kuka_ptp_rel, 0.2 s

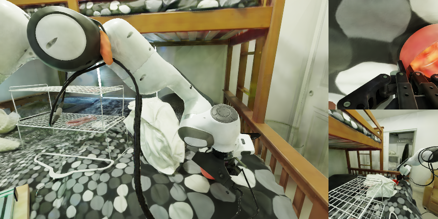R joints -11 50 -3 -89 53 154 -59, 754 -167 60, 43 20 -88, -5 98 20, 6. Camera 228 -480 502, 56 77 -30, 80 -60 -1

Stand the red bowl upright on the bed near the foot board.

PTP_REL {A1 0.00, A2 -0.11, A3 0.03, A4 -0.12, A5 -0.01, A6 0.02, A7 -0.01}
GRIP(0.3)
